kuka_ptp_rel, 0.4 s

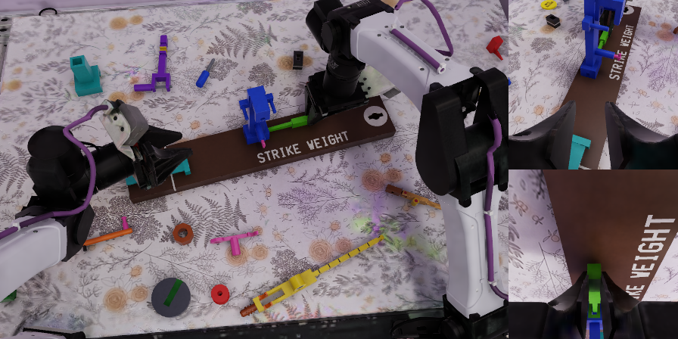R joints 19 131 110 -70 0 98, 412 -123 41, 0 0 -100, -98 -19 0, 12. L joints -11 80 26 43 50 8, 318 119 145, 49 -87 -11, -87 -49 1, 28. Camera -47 19 813, 42 -2 -91, -7 -100 -1

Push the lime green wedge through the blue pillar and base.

R: PTP_REL {A1 -0.09, A2 0.00, A3 -0.01, A4 0.02, A5 0.00, A6 -0.07}
R: GRIP(0.0)
L: GRIP(28.6)
